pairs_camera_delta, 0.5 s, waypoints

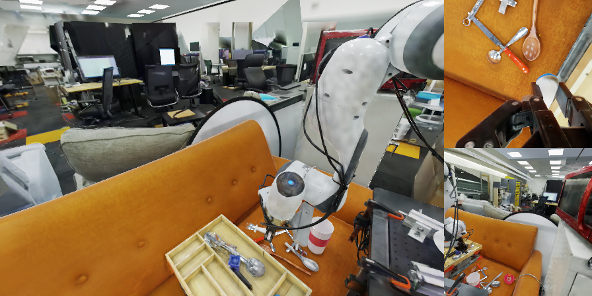R 188 327 699, 4 70 72, -47 64 -60, 23. Camera 903, -3 -87 -49

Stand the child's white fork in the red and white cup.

position x=+152 y=-75 z=+4 rotation rx=-6.4 ry=-3.8 rz=-34.4 grip=-23
